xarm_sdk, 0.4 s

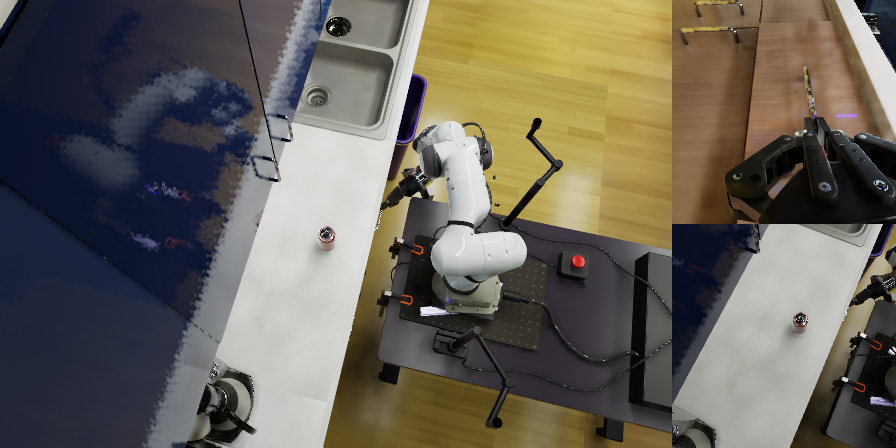R 287 -286 -121, 60 80 1, 0 -1 100, 9. Camera 271 525 1711, 9 -36 -93, -97 -24 0
arm.set_servo_cartesian([287.0, -286.1, -121.1, 89.6, 0.0, 143.0])
arm.set_gripper_position(85)

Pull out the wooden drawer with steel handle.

arm.set_servo_cartesian([193.8, -286.2, -123.0, 90.0, -0.3, 143.0])
arm.set_gripper_position(0)
